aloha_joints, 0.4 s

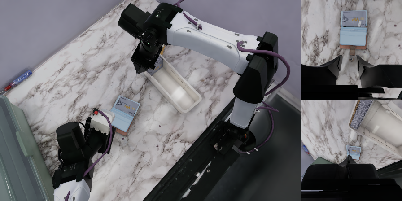R joints 11 109 100 -68 2 82, 395 -196 149, 23 3 -97, -92 -32 -23, 0. L joints -31 102 62 -11 25 29, 338 45 59, 26 -65 -71, -93 -36 -1, 43. Camera 149 3 752, 21 -22 -95, -72 -69 0
[-0.536, 1.772, 1.085, -0.200, 0.444, 0.509, 0.49, 0.194, 1.897, 1.749, -1.181, 0.030, 1.433, 0.00]

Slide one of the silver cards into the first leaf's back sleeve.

[-0.543, 1.805, 1.064, -0.148, 0.475, 0.514, 0.50, 0.193, 1.891, 1.742, -1.178, 0.031, 1.430, 0.00]
